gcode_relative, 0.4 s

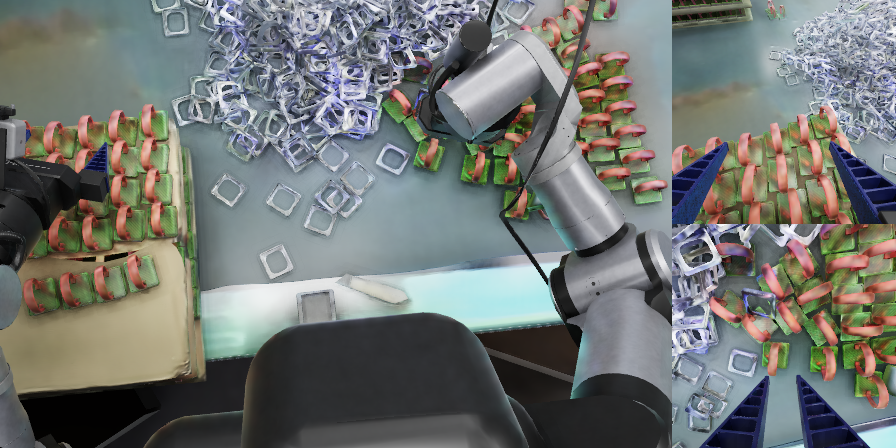R 433 -212 102, 18 0 -98, -29 -96 -5, 28. L 441 318 225, 78 -23 -58, -27 -96 1, 103. Camera 131 -7 1104, 18 -2 -98, -11 -99 0

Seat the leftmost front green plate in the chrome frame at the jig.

T1 G91 G1 X-1.2 Y19.6 Z-23.9 A-0.1 B8.8 C-5.3 S26.8
